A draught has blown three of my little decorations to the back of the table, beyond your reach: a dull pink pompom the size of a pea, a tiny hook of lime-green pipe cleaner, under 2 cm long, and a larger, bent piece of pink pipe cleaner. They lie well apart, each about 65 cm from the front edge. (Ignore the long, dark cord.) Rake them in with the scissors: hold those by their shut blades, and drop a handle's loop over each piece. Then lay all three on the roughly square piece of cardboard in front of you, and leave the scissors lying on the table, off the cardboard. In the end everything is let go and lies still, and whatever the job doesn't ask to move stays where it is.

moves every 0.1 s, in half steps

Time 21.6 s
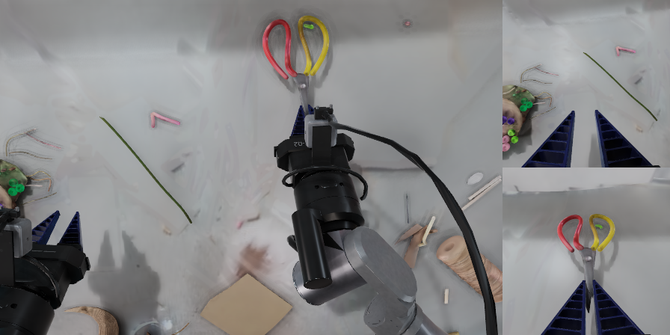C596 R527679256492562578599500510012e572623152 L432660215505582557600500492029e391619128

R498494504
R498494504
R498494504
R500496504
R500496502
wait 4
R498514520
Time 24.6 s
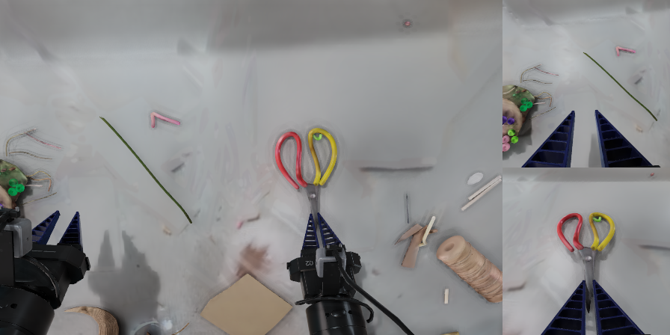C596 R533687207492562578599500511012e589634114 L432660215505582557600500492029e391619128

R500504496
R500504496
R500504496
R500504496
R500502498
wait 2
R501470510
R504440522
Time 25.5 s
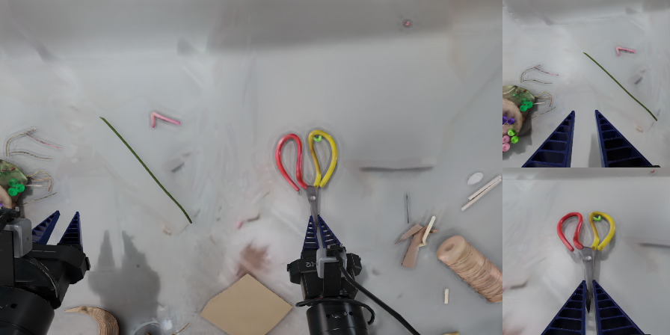C596 R533684207492563577599500510012e589634115 L432660215505582557600500492029e391619128

R528444570504506500490
R553470604504512500490
R570486617502514498490
R570490615500514498490
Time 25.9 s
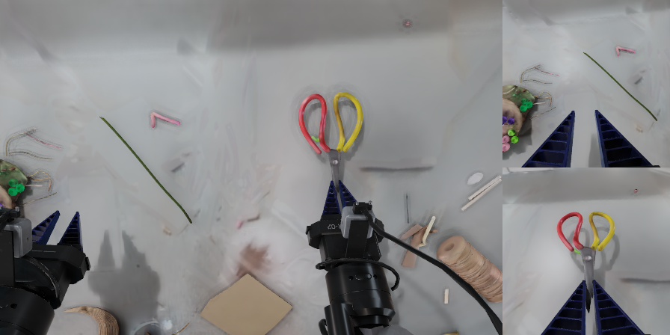C596 R542680226497564577600501503012e589630127 L432660215505582557600500492029e391619128

R570492617500516500490
R570492617502516500490e475484562
R567492613502514498490e469482563
R567494611500514500490
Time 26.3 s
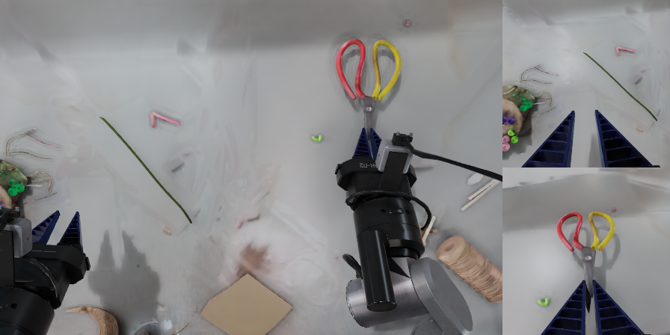C596 R556679249505564577600500493012e584626140 L432660215505582557600500492029e391619128

R556492592500512500490
R544490573500510500490
R521494538
R509492515
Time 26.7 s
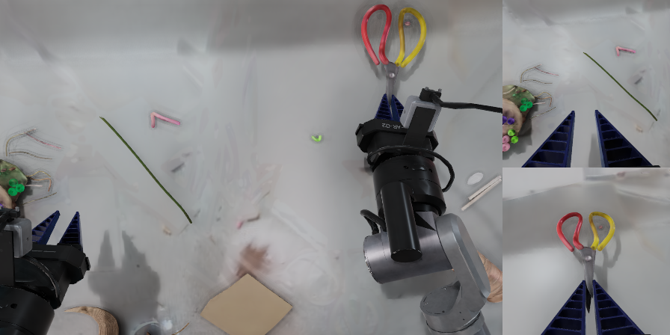C596 R563679260509565576599500488012e580622149 L432660215505582557600500492029e391619128

R500498504
R500496504
R500494504
R500494504
R500494504
R500496502
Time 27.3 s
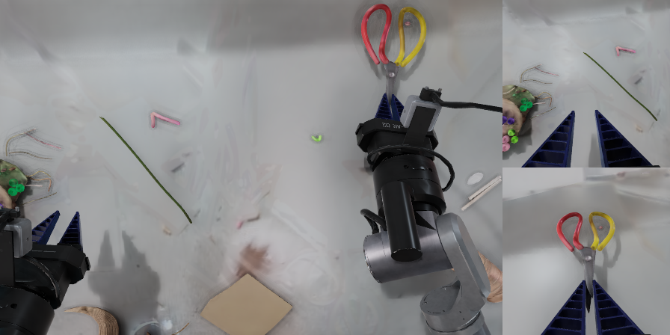C596 R563679261509564576599500488012e580622149 L432660215505582557600500492029e391619128

hold
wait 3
R505518516
R512534529
R507544517
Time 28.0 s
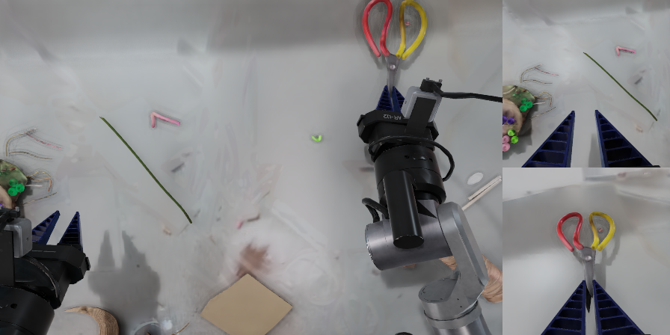C596 R564682265509564577599501488012e578622150 L432660215505582557600500492029e391619128

R502544504
R496528480
R495510460
R491504437
